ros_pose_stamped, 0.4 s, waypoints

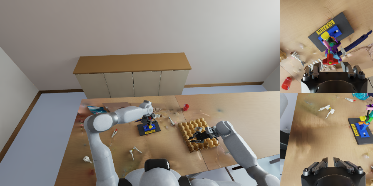R 347 -336 215, 5 61 -79, 99 8 13, 16. L 560 -37 265, 36 -16 -92, 37 93 -1, 55. Camera -54 53 1290, 66 -1 -75, -4 -100 -2
right_pose: {position: {x: 0.3470, y: -0.3360, z: 0.2148}, orientation: {x: -0.628, y: -0.708, z: -0.259, w: 0.192}}
right_gripper: {position: 0.0162}
left_pose: {position: {x: 0.5599, y: -0.0374, z: 0.2645}, orientation: {x: 0.184, y: 0.962, z: -0.045, w: 0.194}}
left_gripper: {position: 0.0547}

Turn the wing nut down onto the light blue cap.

right_pose: {position: {x: 0.3471, y: -0.3359, z: 0.2149}, orientation: {x: -0.628, y: -0.708, z: -0.259, w: 0.192}}
right_gripper: {position: 0.0168}
left_pose: {position: {x: 0.5555, y: -0.0369, z: 0.2643}, orientation: {x: 0.194, y: 0.962, z: -0.041, w: 0.188}}
left_gripper: {position: 0.0135}
